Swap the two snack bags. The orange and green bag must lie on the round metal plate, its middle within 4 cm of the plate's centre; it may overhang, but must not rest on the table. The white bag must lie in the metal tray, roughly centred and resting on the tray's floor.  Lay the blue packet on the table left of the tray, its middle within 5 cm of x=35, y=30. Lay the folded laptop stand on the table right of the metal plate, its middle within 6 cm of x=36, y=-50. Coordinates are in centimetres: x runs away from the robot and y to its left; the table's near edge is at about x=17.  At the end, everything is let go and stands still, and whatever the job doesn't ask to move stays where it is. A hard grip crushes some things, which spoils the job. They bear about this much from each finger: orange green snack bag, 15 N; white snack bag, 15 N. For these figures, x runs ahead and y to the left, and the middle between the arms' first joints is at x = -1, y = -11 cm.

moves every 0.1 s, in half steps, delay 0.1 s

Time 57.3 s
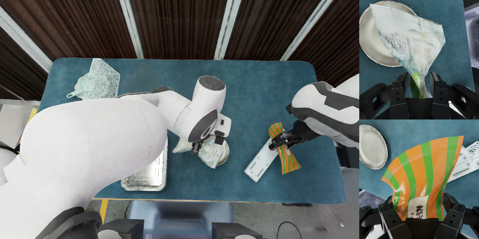C569 R588674294472593475593533518071e568540224 L514685295494596472468471410036e455550245

R389506505507506502500 L389488492506558506500
R392506502509506501500 L391490492506558506500
R394506501509506501500 L393492491506558506500
R394508501509506501500 L394496493508558504500
R396510499507506502500 L397498496508558504500
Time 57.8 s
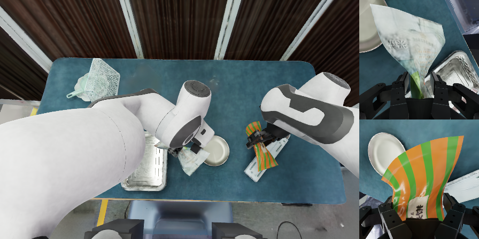C569 R569678297472593475593533519071e564540225 L497684293484596475439471426036e451545238

R398514500507506502500 L397502498510558503500
R401518501507506502500 L397504498510558503500
R401524503507506502500 L399506497509558501500
R403532502507506502500 L399506495509560501500
R404538504504506501500 L401506497509560501500
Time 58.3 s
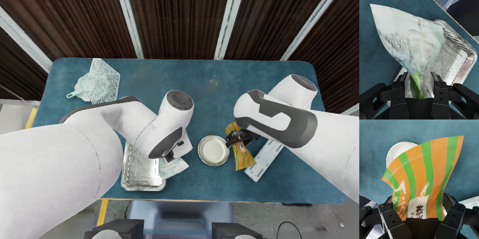C569 R551681298472593476592533520071e560541227 L480685291478596482418472451036e446542232

R410550504503508501500 L403514496510560503500
R417554506503508501500 L412520497509556501500
R440546504503506501500 L435516497507542502500
R461550505503506501500 L456526501507534502500
R477550506503508501500 L472530506507528502500
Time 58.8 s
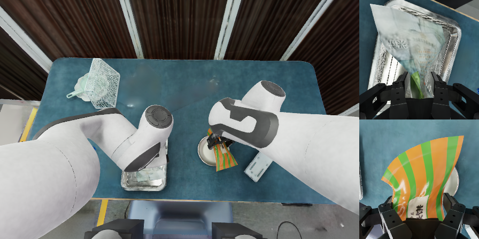C569 R537688298472593476592532520071e557542232 L465688289474596491406473478036e443540227

R484548510503508503500 L482536509507526502500
R486542509503506503500 L487536507504520501500
R489538510503504503500 L492538507502514499500
R489532510505504502500 L497540510502510499500
R491528510506504504500 L500538511502506499500
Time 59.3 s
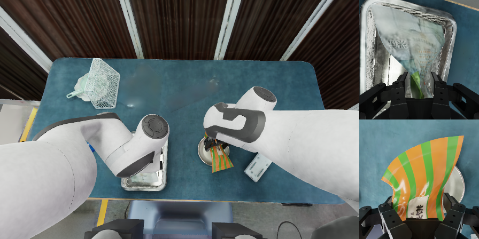C569 R535695298473593476593532518071e556545238 L462692289473596495405472488036e443540228

R490526508506502504500 L500538511
R492520507506502504500 L502532512
R493520509506502504500 L503530514
R493520509506502504500 L503530516
R493518509506500504500 L503528516
